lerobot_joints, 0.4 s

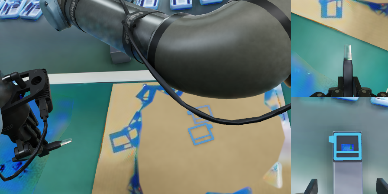R joints -45 -148 -44 -67 84 34, 744 230 72, 24 5 -97, 18 -98 -1, 86. L joints -57 -62 -140 -68 86 101, 303 307 126, 3 -9 -100, -93 -38 0, 17. Camera -12 -16 673, 62 16 -77, 9 -99 -14
{"right_j1.pos": -44.7, "right_j2.pos": -147.7, "right_j3.pos": -44.2, "right_j4.pos": -67.0, "right_j5.pos": 83.6, "right_j6.pos": 34.1, "right_grip.pos": 98, "left_j1.pos": -56.5, "left_j2.pos": -61.8, "left_j3.pos": -140.0, "left_j4.pos": -68.0, "left_j5.pos": 86.0, "left_j6.pos": 101.1, "left_grip.pos": 20}

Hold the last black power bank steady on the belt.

{"right_j1.pos": -44.6, "right_j2.pos": -149.2, "right_j3.pos": -47.3, "right_j4.pos": -62.8, "right_j5.pos": 83.1, "right_j6.pos": 34.6, "right_grip.pos": 91, "left_j1.pos": -56.5, "left_j2.pos": -61.8, "left_j3.pos": -140.0, "left_j4.pos": -68.0, "left_j5.pos": 86.0, "left_j6.pos": 101.1, "left_grip.pos": 0}
